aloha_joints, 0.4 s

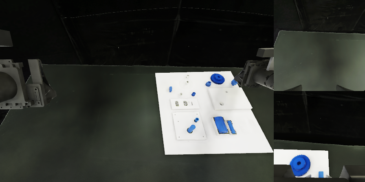R joints -28 121 82 3 -25 -17, 514 -454 65, 85 3 -53, 4 -100 0, 31. L joints 1 71 72 -42 1 0, 330 253 234, 75 0 -67, 1 -100 1, 73. Camera 136 -12 539, 56 1 -83, 0 -100 -2
[0.015, 1.240, 1.250, -0.741, 0.013, -0.003, 0.98, -0.485, 2.117, 1.438, 0.053, -0.437, -0.302, 0.42]

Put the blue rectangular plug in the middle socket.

[0.015, 1.240, 1.250, -0.741, 0.013, -0.003, 0.98, -0.489, 2.133, 1.467, 0.022, -0.442, -0.311, 0.43]
